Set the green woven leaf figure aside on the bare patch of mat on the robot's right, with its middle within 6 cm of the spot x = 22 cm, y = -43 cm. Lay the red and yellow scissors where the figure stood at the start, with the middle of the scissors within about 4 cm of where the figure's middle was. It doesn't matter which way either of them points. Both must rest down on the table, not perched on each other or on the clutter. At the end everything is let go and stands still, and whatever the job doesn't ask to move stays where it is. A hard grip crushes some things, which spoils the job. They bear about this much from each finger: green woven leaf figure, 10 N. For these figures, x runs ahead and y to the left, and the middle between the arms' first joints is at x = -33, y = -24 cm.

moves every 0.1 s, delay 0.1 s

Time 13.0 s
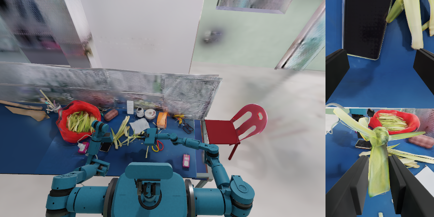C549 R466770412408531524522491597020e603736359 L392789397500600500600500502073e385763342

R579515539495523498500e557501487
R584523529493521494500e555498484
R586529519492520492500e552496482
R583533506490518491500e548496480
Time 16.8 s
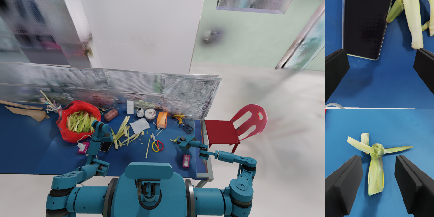C549 R548796412451571550571500571034e652733338 L392789397500600500600500502073e385763342

R500486500
R500486501
R500486501e499502499
R500486500e499505498
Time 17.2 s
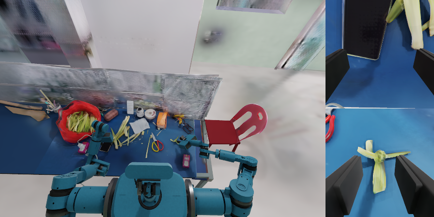C549 R549790413451571550571499571034e652732338 L392789397500600500600500502073e385763342

R499486499
R499486500
R500491501
R500491501e497507498
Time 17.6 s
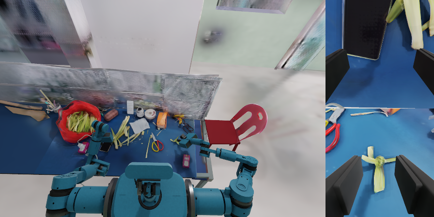C549 R548786412451571550571500571034e652732338 L392789397500600500600500502073e385763342

R500488500e497507498
R498486499
R499486500
R500489501
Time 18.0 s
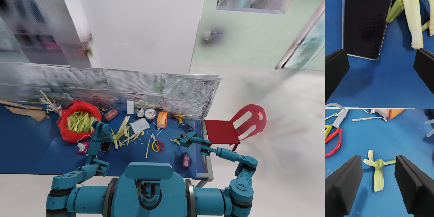C549 R548780412451571550571500571034e652733338 L392789397500600500600500502073e385763342

R500495500e497505499
Re497507498
hold
hold
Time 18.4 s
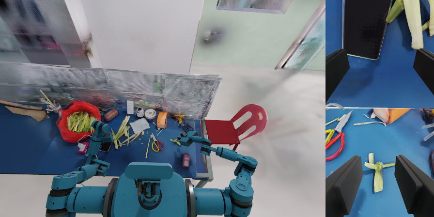C549 R548778412450571550571499571034e651733339 L392789397500600500600500502073e385763342

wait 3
R496503500499501500500e495501504
R485512498496503499500e484504512
R471522496492505498500e469508521
R458527493490507497500e455511527
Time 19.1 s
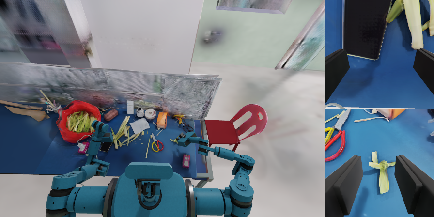C549 R542784411454575547574504567034e643735343 L392789397500600500600500502073e385763342

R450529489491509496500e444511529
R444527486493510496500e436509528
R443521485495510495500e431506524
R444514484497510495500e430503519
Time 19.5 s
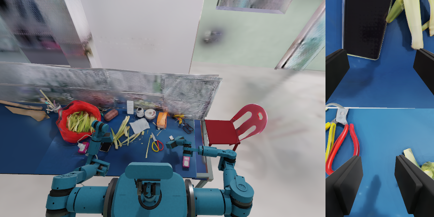C549 R520796406468584544585505552034e619738354 L392789397500600500600500502073e385763342

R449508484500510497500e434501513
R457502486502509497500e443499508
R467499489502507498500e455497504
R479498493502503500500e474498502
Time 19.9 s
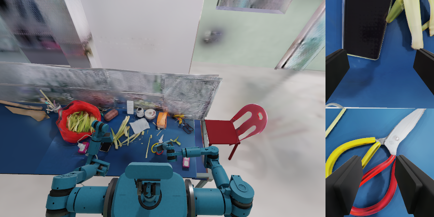C549 R502798400478584549592501539034e596739359 L392789397500600500600500502073e385763342

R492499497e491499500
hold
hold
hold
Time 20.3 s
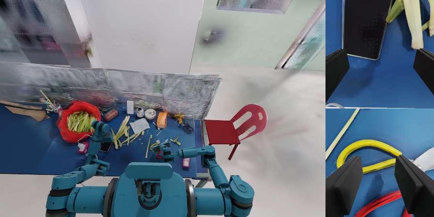C549 R500798400479584550592500539034e592738360 L392789397500600500600500502073e385763342

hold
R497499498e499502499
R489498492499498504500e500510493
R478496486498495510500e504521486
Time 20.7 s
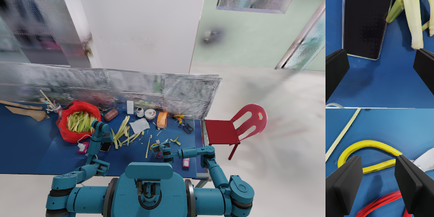C549 R498797399476583550592502540034e592741357 L392789397500600500600500502073e385763342

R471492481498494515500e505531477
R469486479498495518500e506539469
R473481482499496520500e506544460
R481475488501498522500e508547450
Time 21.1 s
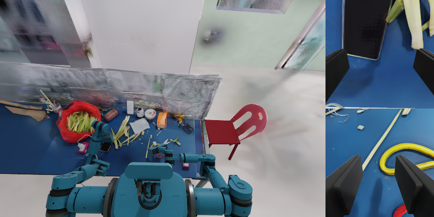C549 R485790392451574546584527547034e594756344 L392789397500600500600500502073e385763342

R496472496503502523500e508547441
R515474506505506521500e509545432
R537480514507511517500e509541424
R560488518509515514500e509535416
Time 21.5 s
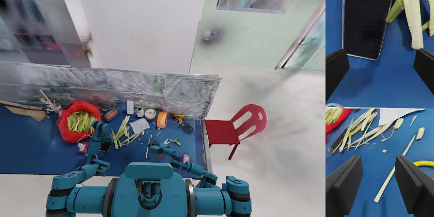C549 R491777395435550557576547545034e597774316 L392789397500600500600500502073e385763342

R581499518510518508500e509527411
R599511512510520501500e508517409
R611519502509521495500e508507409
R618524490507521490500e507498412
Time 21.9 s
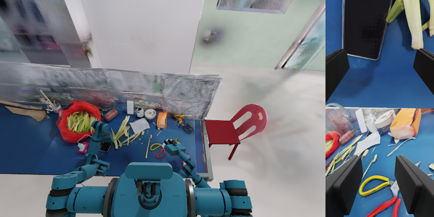C549 R539780400458535584587541527034e601781274 L392789397500600500600500502073e385763342

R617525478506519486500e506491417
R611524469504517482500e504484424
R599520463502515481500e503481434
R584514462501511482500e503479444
